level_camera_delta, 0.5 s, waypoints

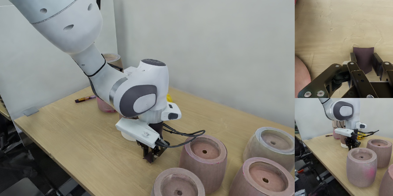R 9 529 469, -3 100 -6, -79 1 61, 32. Camera 556, 0 52 85, 100 0 0

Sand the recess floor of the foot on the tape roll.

R514511513502498500468
